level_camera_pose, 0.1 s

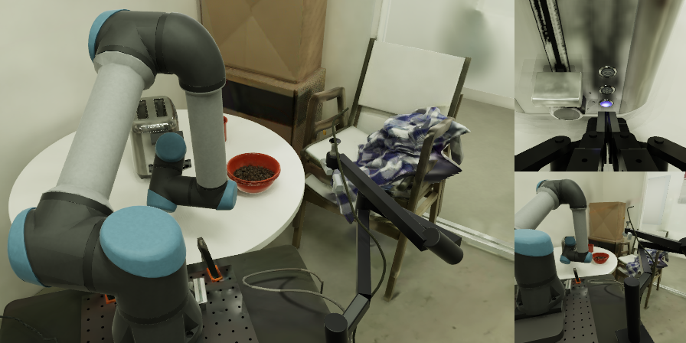R -263 789 1182, -18 71 68, 97 0 26, 1. Camera 834, 0 55 83, 100 -1 0
R434697546482571568597500526001

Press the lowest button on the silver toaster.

R434697546481571568596500526000
